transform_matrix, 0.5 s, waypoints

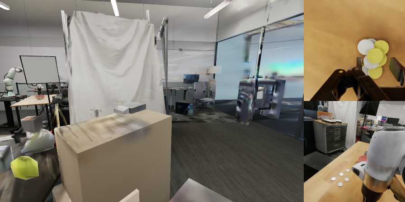R 470 224 35, -3 0 -100, -66 75 2, 46. Camera 2899 -3476 615, 7 98 -20, 100 -7 0
matrix: -0.748 -0.663 -0.026 0.470 -0.664 0.748 0.004 0.224 0.017 0.020 -1.000 0.035; gripper: 0.046

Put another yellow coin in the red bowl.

matrix: -0.758 -0.652 -0.003 0.462 -0.652 0.758 0.002 0.219 0.001 0.003 -1.000 0.025
